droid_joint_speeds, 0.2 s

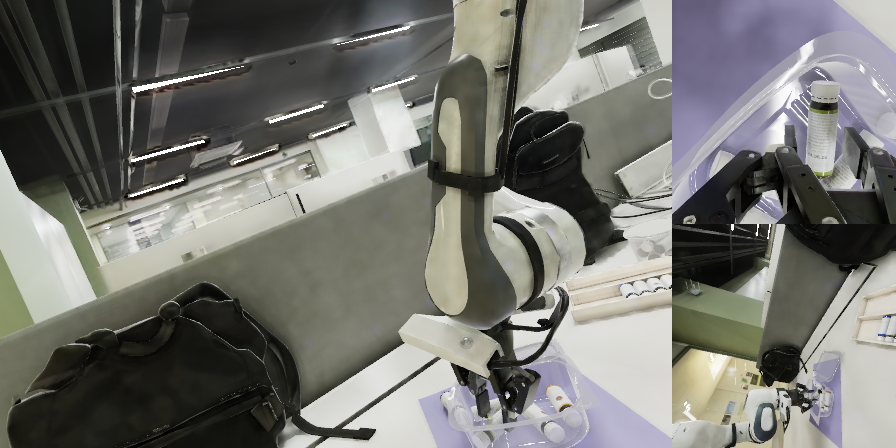R joints 39 34 -10 -130 35 176 83, 527 212 39, 23 6 -97, 97 3 23, 36. Camera 51 592 415, 88 -47 -6, -46 -81 -37

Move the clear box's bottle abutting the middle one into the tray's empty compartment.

[-0.05, 0.06, 0.05, 0.03, 0.01, 0.04, -0.01, 0.57]
